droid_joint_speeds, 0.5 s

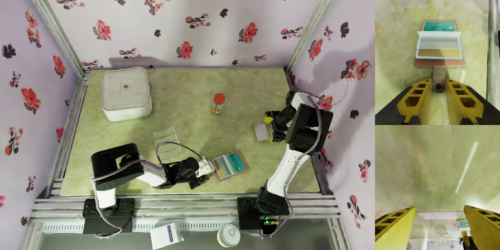R joints -21 117 82 -62 -14 65, 336 -390 38, -4 27 -96, -100 -7 2, 84. L joints -72 107 35 31 -1 -1, 141 -84 13, 27 -71 -66, -93 -36 0, 20. Camera -170 0 972, 50 -1 -87, -1 -100 0

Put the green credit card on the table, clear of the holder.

[0.00, 0.03, -0.01, 0.04, 0.00, 0.01, 0.11, 0.00, 0.00, 0.00, 0.00, 0.00, 0.00, 0.83]
